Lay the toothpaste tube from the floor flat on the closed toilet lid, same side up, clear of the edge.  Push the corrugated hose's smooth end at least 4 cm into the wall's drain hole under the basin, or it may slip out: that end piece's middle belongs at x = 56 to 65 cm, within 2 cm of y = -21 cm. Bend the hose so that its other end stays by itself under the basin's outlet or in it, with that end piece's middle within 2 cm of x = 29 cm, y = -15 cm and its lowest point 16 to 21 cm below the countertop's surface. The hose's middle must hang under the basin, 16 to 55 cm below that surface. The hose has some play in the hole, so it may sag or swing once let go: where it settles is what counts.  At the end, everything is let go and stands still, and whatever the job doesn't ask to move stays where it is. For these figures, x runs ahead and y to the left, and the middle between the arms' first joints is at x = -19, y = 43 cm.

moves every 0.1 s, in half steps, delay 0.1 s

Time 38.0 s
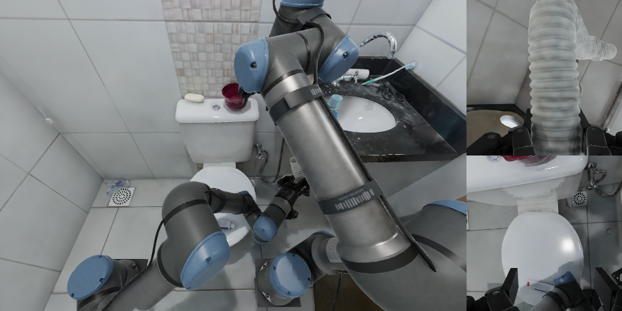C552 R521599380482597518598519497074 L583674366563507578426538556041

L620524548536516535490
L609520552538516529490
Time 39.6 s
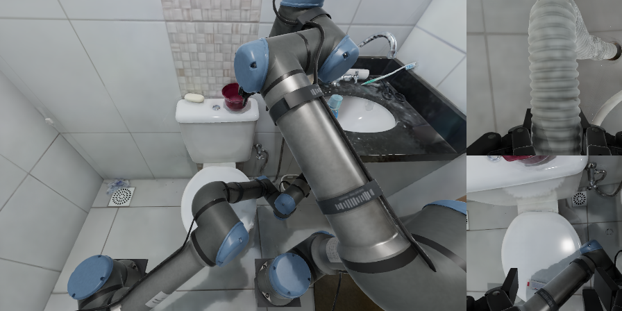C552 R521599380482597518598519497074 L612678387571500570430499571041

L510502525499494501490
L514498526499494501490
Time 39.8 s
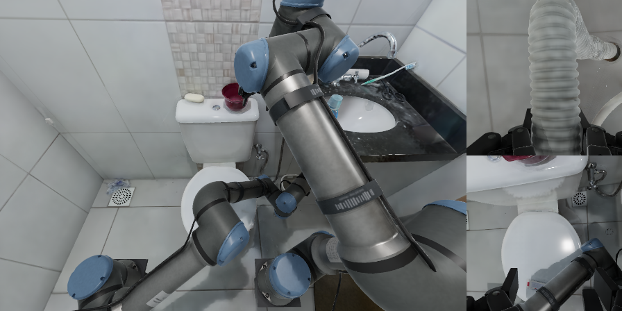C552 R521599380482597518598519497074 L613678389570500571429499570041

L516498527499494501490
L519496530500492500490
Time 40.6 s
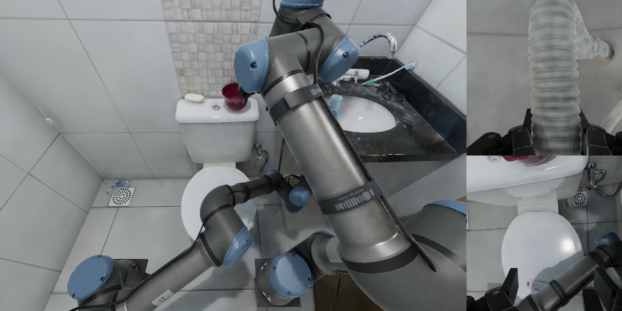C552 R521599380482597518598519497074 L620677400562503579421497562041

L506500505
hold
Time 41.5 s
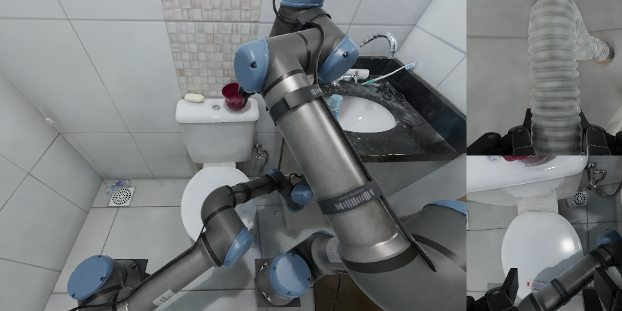C552 R521599380482597518598519497074 L621677401562505579422495562041

L493460507507504504490
L496456507509502502490
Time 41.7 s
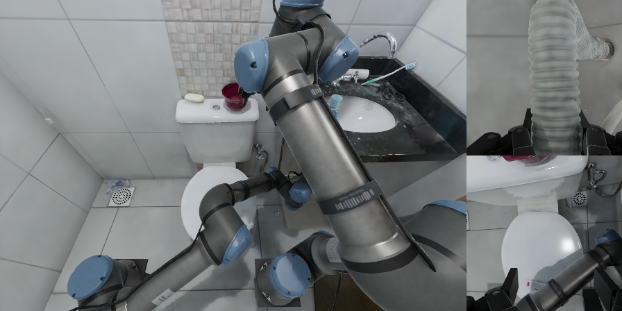C552 R521599380482597518598519497074 L620675402563505577423493563041

L498454509511502499490
L496456510514502499490
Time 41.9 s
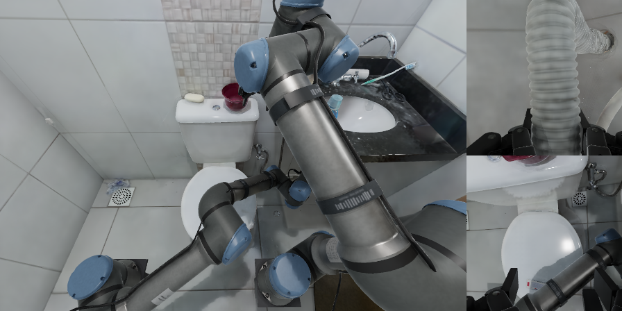C552 R521599380482597518598519497074 L620672402563504577423490563041

L498448511518502498490
L498456511520502499490
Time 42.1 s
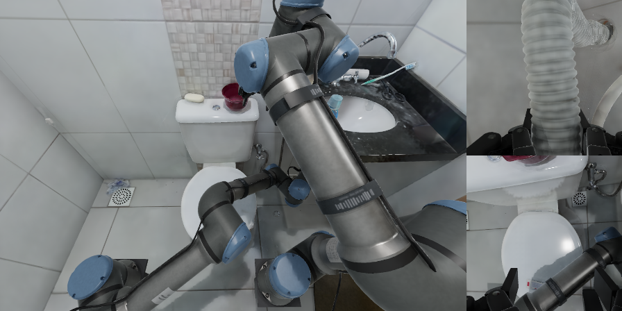C552 R521599380482597518598519497074 L620668403564500577424488564041

L499466513523504502490
L498466511524504500490
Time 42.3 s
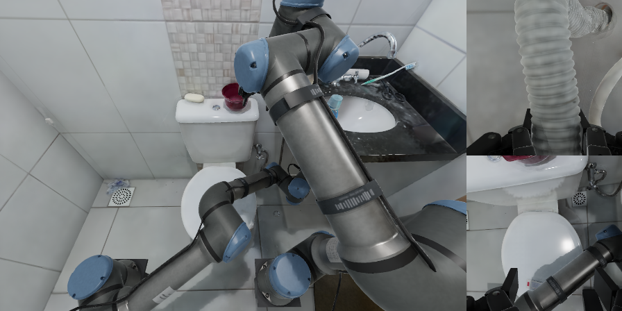C552 R521599380482597518598519497074 L620664404565495576424483563041

L499470510524504500490
L499472510523504502490
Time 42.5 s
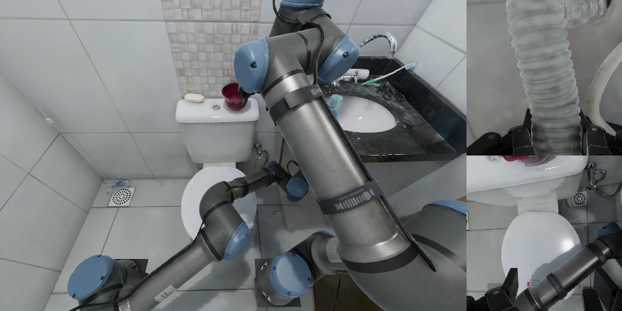C552 R521599380482597518598519497074 L620661405566489575425478563041

L499478510521506503490
L501482511520506502490
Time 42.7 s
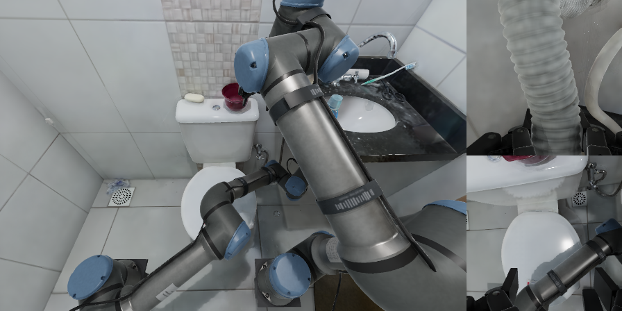C552 R521599380482597518598519497074 L620659405567484573426474562041

L500486508518504500490
L500488508517504502490
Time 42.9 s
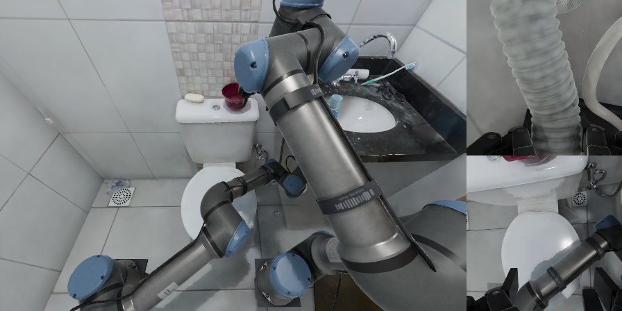C552 R521599380482597518598519497074 L620658406568480570428469562041

L497492506511502502490
L499494504
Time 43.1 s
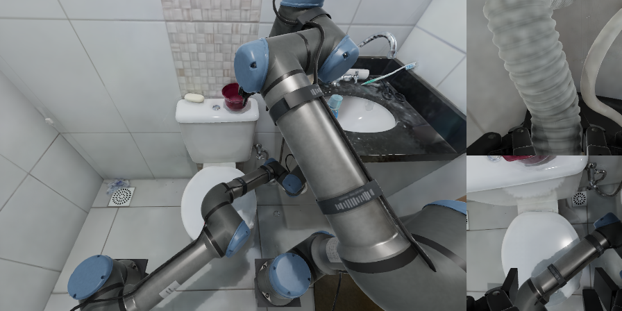C552 R521599380482597518598519497074 L620658407569477568429466561041

L497494503
L497496503
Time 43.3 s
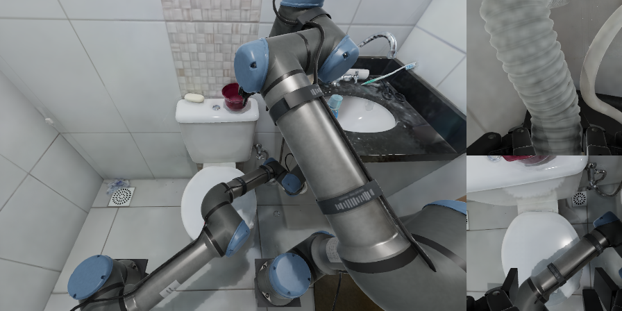C552 R521599380482597518598519497074 L620657407570477568429465561041

L497496503
L497494503
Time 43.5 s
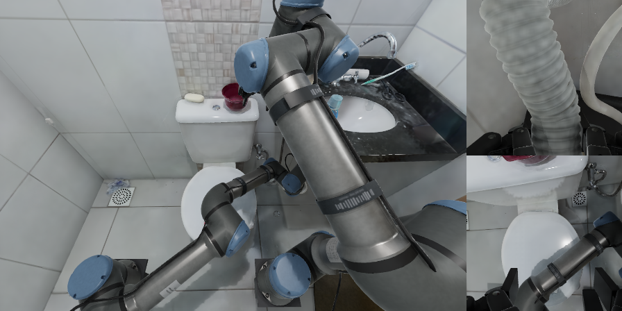C552 R521599380482597518598519497074 L620658407570477568429465561041

L499494501
L499494501
L499494501
L499496501
L499496501
L499494501
L499494501
L499496501500500500525
L497496500500500500525
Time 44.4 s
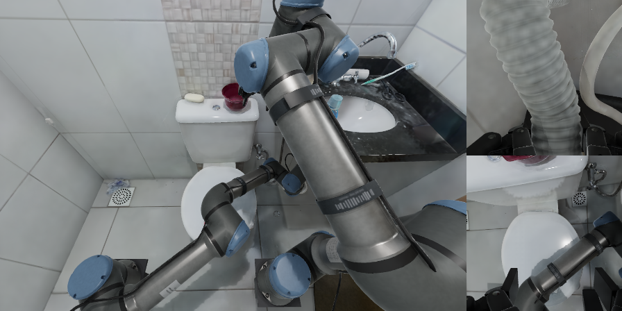C552 R521599380482597518598519497074 L620658407570477568429465561040

L497496500501500499525
L500496500501500499520
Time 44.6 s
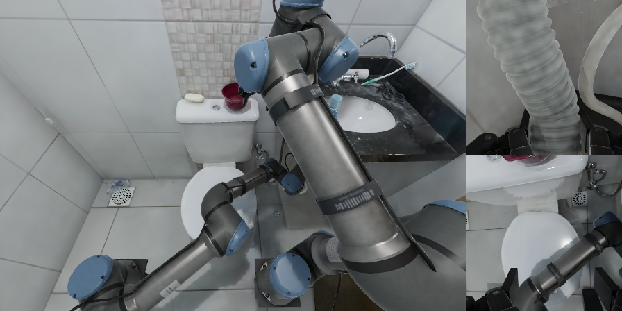C552 R521599380482597518598519497074 L620657407569477568429465561051

L501502499500500500508
L503512500
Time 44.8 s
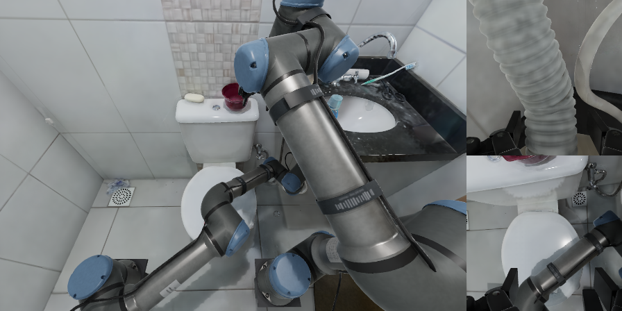C552 R521599380482597518598519497074 L620656407569476568428465560066

L501504499
L500492497
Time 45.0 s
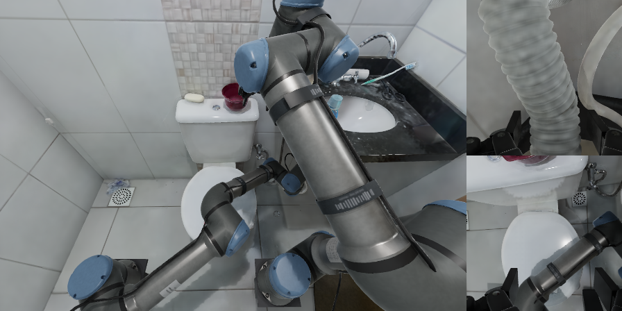C552 R521599380482597518598519497074 L620657407569477568429465560065

hold
hold
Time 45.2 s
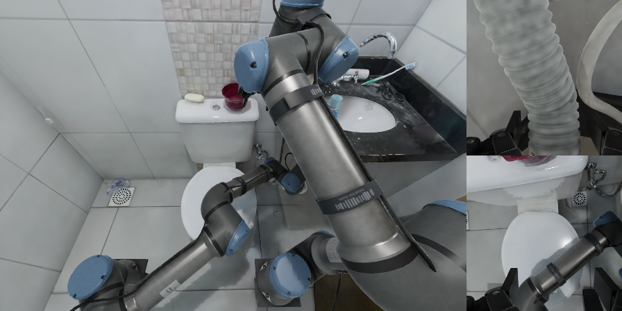C552 R521599380482597518598519497074 L620657407569477568429465560065

L500494500
L500496500
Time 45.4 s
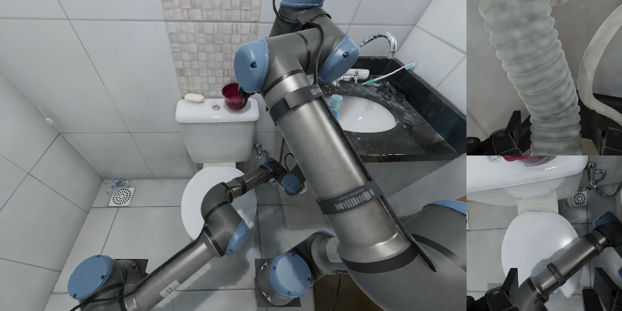C552 R521599380482597518598519497074 L620657407569477568429465561065

hold
hold
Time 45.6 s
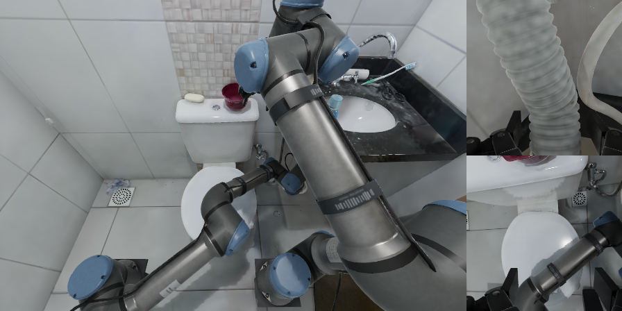C552 R521599380482597518598519497074 L620657407569477568429465560065

hold
L494502495
L490504491
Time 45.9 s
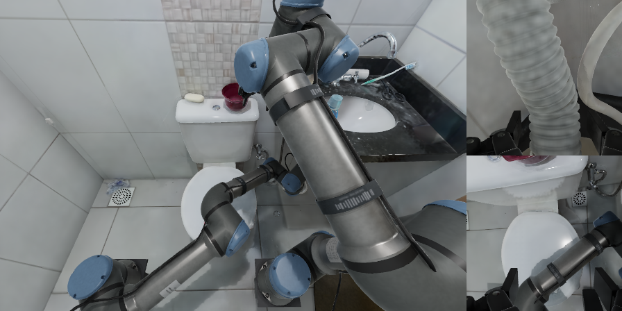C552 R521599380482597518598519497074 L620657407569477568429465560065

L474508475
L462512461
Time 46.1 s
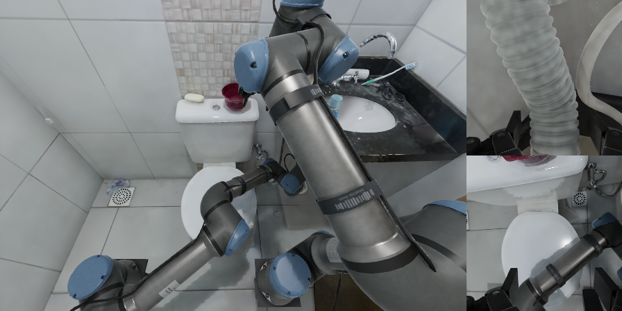C552 R521599380482597518598519497074 L618658406569477568429465560065

L444518445
L438518440
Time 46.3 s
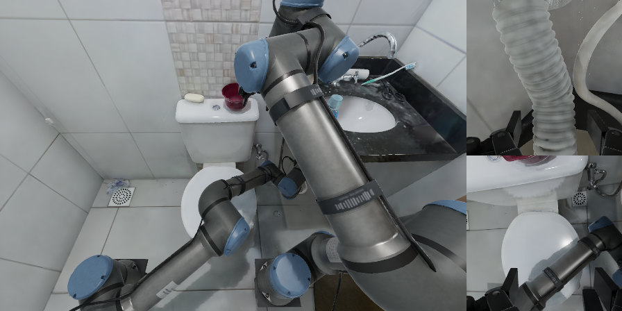C552 R521599380482597518598519497074 L615659402569477568429465561065

L441520442
L450514450
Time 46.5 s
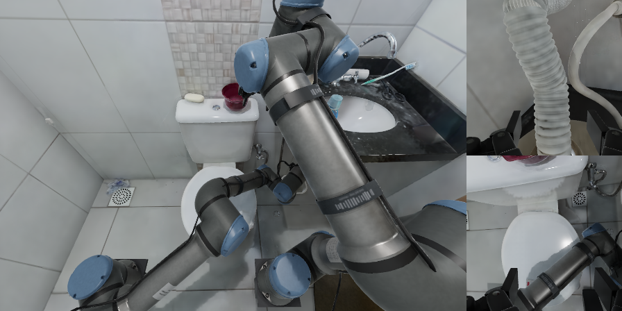C552 R521599380482597518598519497074 L609661396569477568429465561065

L471508472
L488504489
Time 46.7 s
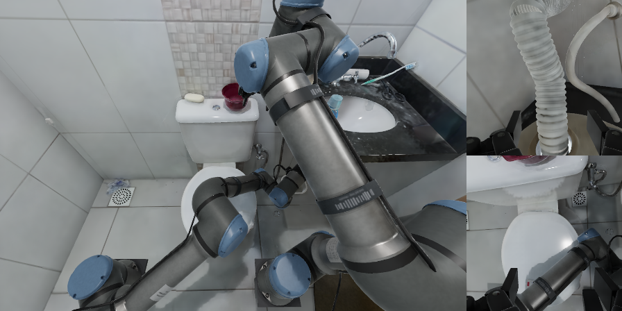C552 R521599380482597518598519497074 L605662392569477568429465561065

hold
hold
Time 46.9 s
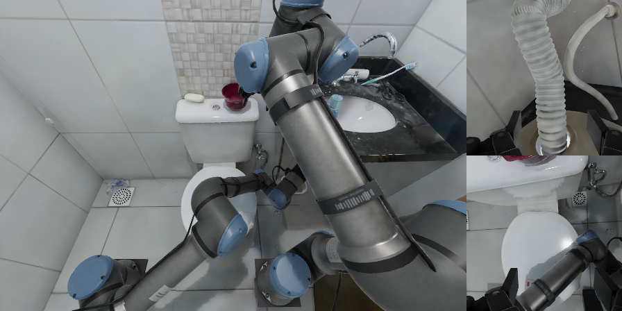C552 R521599380482597518598519497074 L604662391569476568429465560065

hold
hold
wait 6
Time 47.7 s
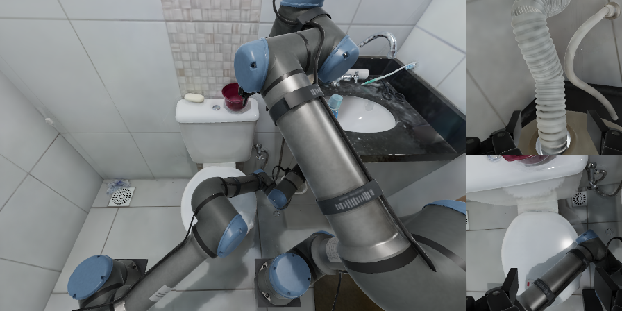C552 R521599380482597518598519497074 L604662391569476568429465560065

hold
hold
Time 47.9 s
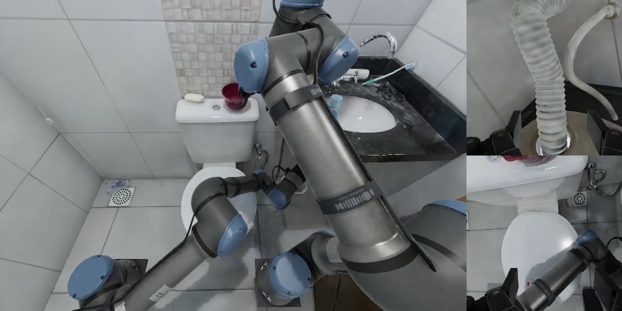C552 R521599380482597518598519497074 L604662391569477568429465560065

hold
hold
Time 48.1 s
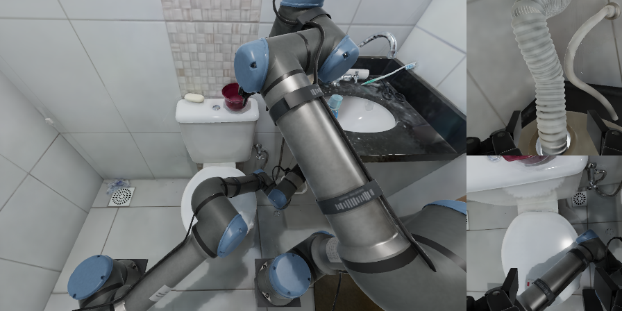C552 R521599380482597518598519497074 L604662391569477568429465560065

done
